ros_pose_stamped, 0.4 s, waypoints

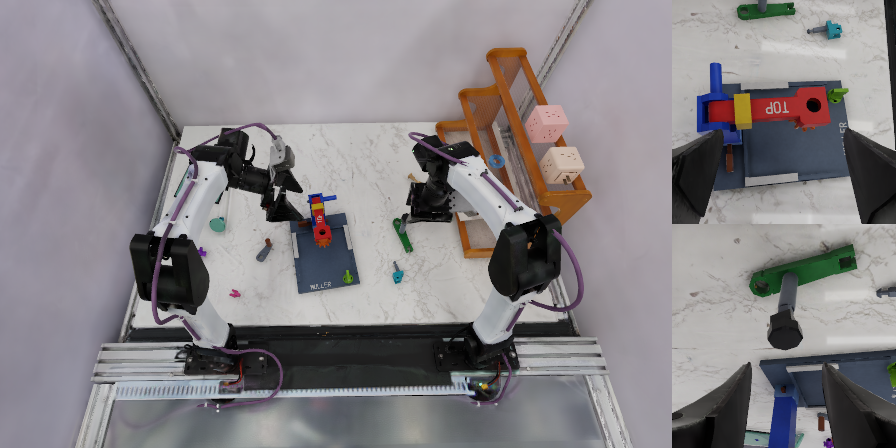R 339 -168 134, 10 -2 -99, -99 10 -10, 49. L 319 120 221, -1 -91 -41, -99 -6 15, 85. Camera -167 28 953, 50 0 -87, -1 -100 -1
right_pose: {position: {x: 0.3386, y: -0.1680, z: 0.1337}, orientation: {x: -0.668, y: 0.742, z: -0.040, w: 0.033}}
right_gripper: {position: 0.0487}
left_pose: {position: {x: 0.3190, y: 0.1201, z: 0.2210}, orientation: {x: 0.638, y: -0.546, z: 0.350, w: 0.414}}
left_gripper: {position: 0.0855}

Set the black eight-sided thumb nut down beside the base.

right_pose: {position: {x: 0.3420, y: -0.1690, z: 0.1238}, orientation: {x: -0.649, y: 0.761, z: 0.000, w: 0.003}}
right_gripper: {position: 0.0481}
left_pose: {position: {x: 0.3190, y: 0.1201, z: 0.2210}, orientation: {x: 0.638, y: -0.546, z: 0.349, w: 0.415}}
left_gripper: {position: 0.0860}
